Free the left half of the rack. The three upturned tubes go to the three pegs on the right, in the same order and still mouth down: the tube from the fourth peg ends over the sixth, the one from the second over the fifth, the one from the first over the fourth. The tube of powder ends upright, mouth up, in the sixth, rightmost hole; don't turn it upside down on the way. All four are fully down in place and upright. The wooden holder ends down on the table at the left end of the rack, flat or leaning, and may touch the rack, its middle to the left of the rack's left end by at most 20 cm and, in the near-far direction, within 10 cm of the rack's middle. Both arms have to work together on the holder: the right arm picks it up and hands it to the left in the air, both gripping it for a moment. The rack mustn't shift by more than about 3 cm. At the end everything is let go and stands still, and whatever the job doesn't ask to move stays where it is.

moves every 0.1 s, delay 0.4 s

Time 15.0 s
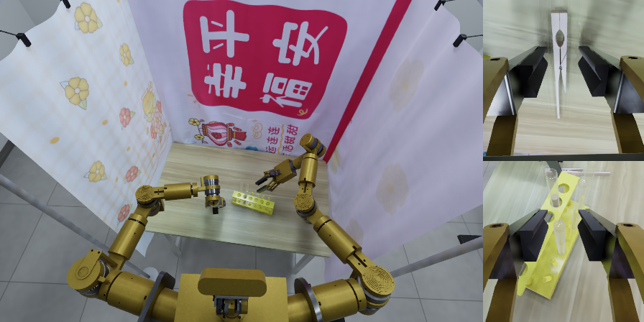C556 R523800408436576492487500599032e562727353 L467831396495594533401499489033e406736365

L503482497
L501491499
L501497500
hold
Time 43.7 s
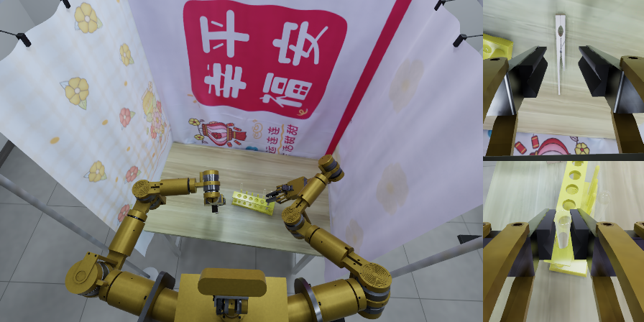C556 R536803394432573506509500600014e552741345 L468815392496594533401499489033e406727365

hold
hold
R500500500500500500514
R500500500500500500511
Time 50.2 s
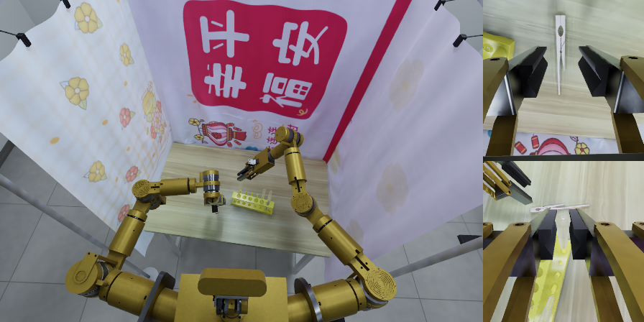C556 R500777413441581501501499600012e556711347 L468815392496594533401499489033e406727365

R543502489500504500490
R531510492499503500490
R518517495e498525503
R508517497e498525503
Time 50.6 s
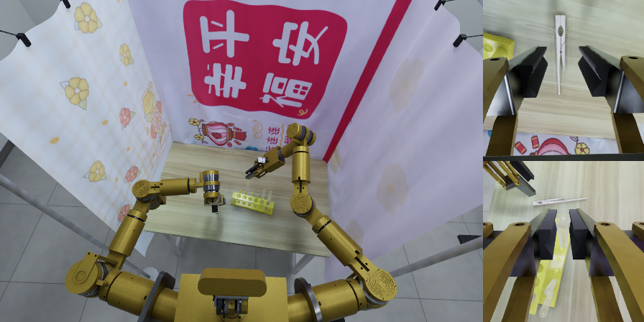C556 R514775411441581503504499600012e554712346 L468815392496594533401499489033e406727365

R505517500
R501509500
R500503500
hold
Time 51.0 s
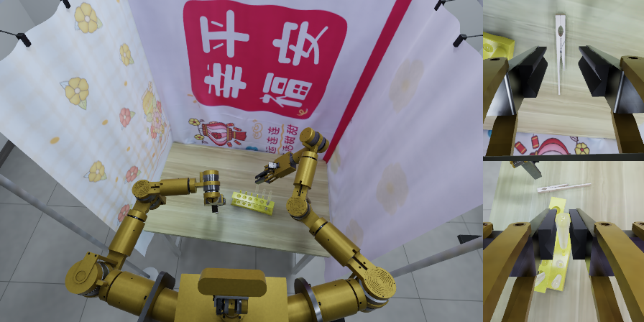C556 R522780407441580503506500600012e553717346 L468815392496594533401499489033e406727365

hold
R500502500
R501504501
R501504501
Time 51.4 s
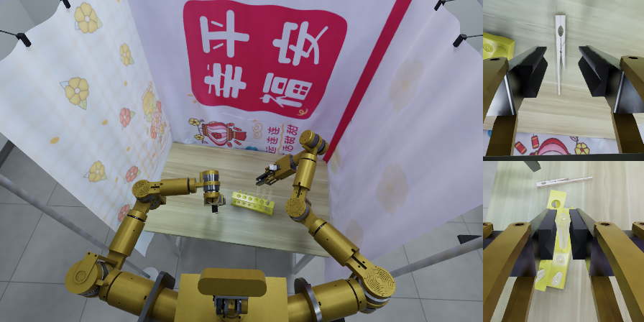C556 R523782407441581503506500600012e553720346 L468815392496594533401499489033e406727365

R500504500
R500505500
R500505500
R500504500
R500504500
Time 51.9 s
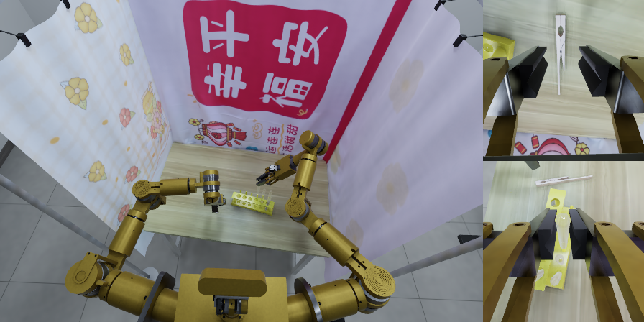C556 R523783407441581503506500600012e553721346 L468815392496594533401499489033e406727365

R500504500
R500504500
R500506500
R500508499e498510498
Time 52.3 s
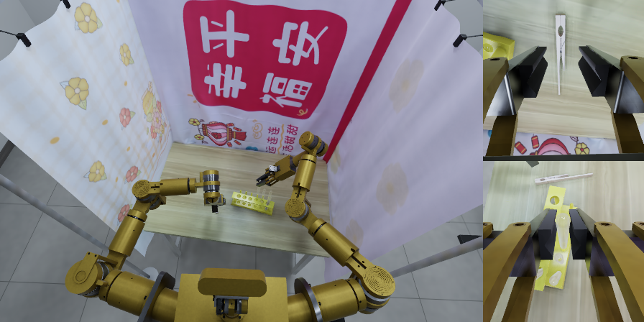C556 R523785407441581503506500600012e553722346 L468815392496594533401499489033e406727365

R500509499e498510498
R501511500
R500509500
R500509500
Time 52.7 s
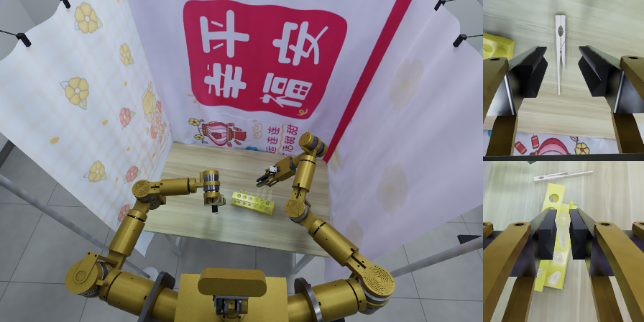C556 R523787408441580504506500600012e552724346 L468815392496594533401499489033e406727365

R500509500
R500509499
R500509499
R500509499
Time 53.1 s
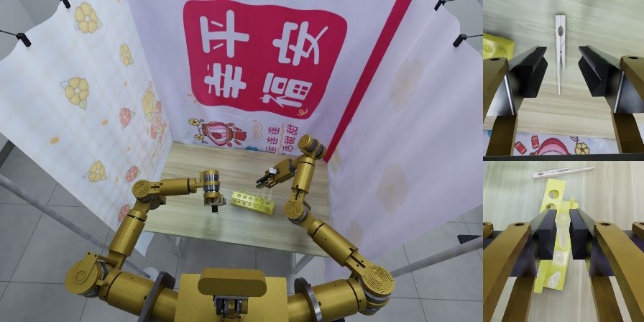C556 R523791408441581503506500600012e552727346 L468815392496594533401499489033e406727365

R500509500
R500509500
R500509499
R500509499
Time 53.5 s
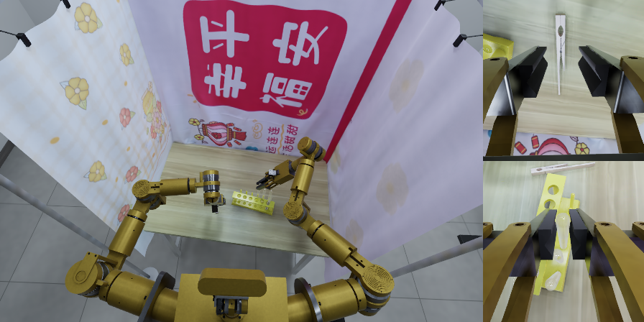C556 R524795408441581504506500600012e552729346 L468815392496594533401499489034e406727365

R499509499
R499509500
R500507500
R500505499
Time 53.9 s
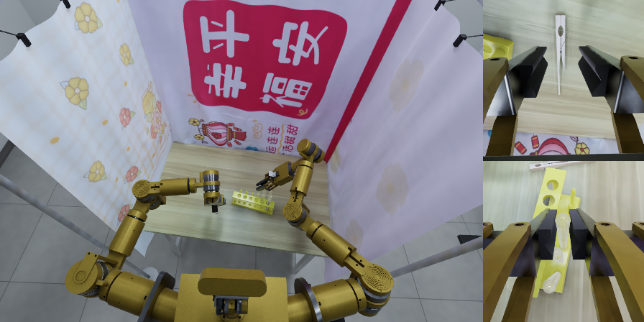C556 R524798408441581504506500600012e552731346 L468815392496594533401499489034e406727365

R500505499
R500504500
R500502500
hold
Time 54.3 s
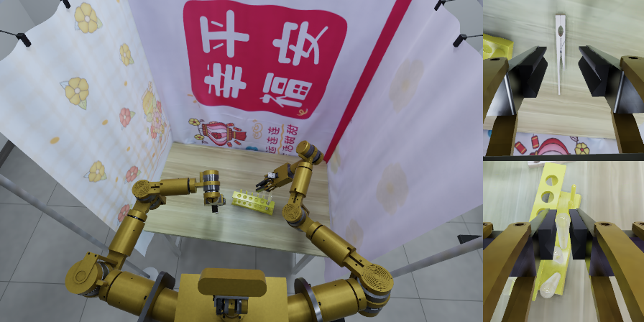C556 R524801408441581503506500600012e552733346 L468815392496594533401499489034e406727365

hold
hold
R500500500500501500514
R500500500500501500512
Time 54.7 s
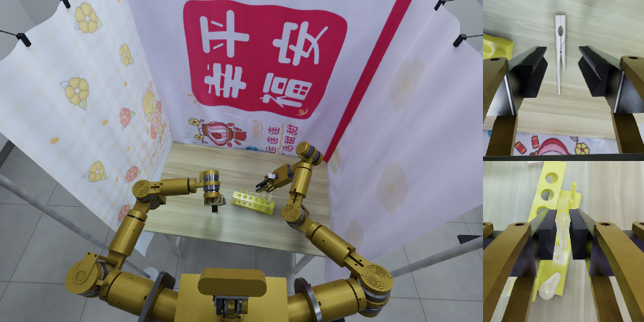C556 R524802408441581504506500600012e552733346 L468815392496594533401499489034e406727365

R500501500500500500510
hold
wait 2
R500495500
R500491500
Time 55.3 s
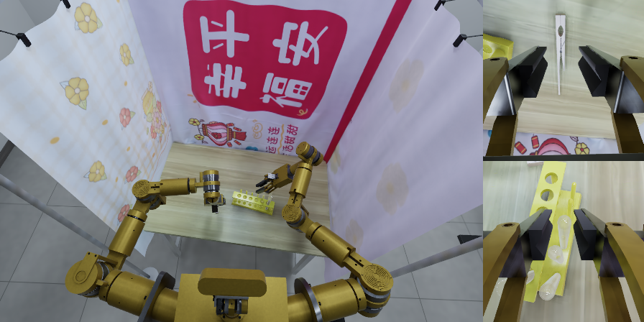C556 R524802408441581504507500600023e551733345 L468815392496594533401499489034e406727365

R500480500
R500470500
R504460502
R508455502
R514461503
R517468502
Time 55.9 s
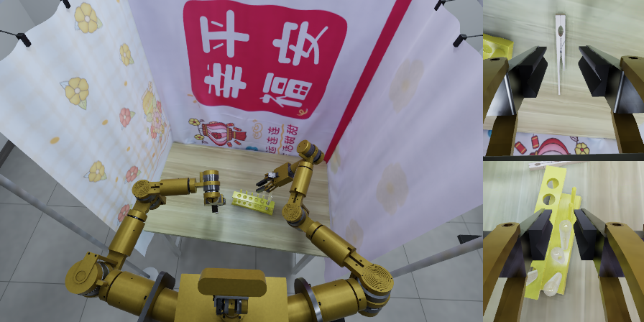C556 R523795407441581504507501600023e552729346 L468815392496594533401499489034e406727365

R514479502
R509487502
R505494501
R502498501
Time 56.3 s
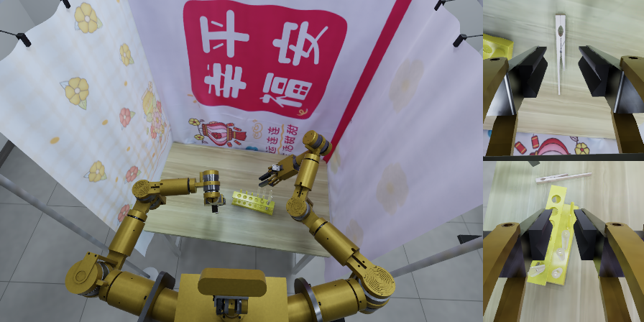C556 R527781407441580503506500600023e554721347 L468815392496594533401499489034e406727365

hold
hold
hold
hold
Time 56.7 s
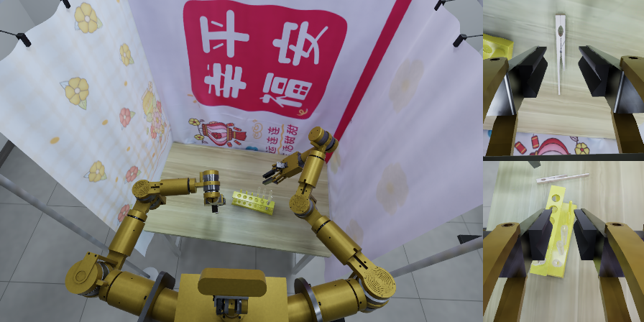C556 R530777407441581504507500600023e556718349 L468815392496594533401499489034e406727365

hold
hold
hold
hold
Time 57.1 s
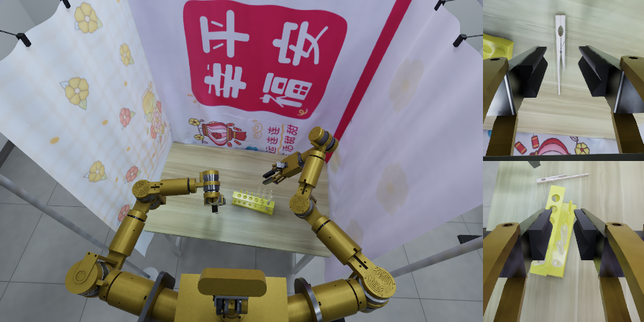C556 R530777407441581504507500600023e556718349 L468815392496594533401499489034e406727365

hold
hold
hold
hold
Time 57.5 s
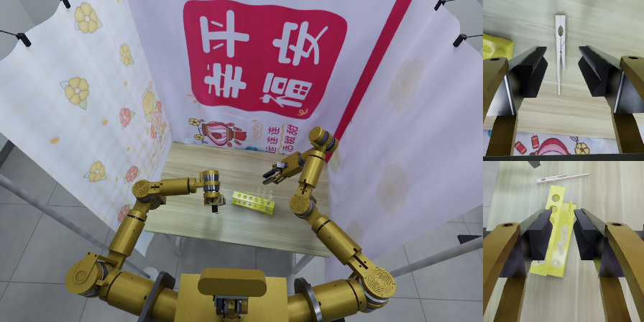C556 R530777407441581504507500600023e556718349 L468815392496594533401499489034e406727365

hold
hold
hold
hold
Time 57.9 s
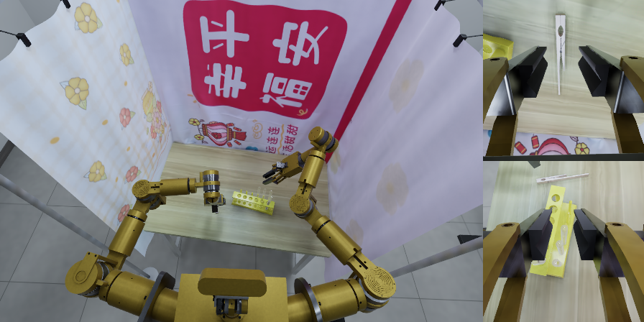C556 R530777407441581504507500600023e556718349 L468815392496594533401499489034e406727365

done
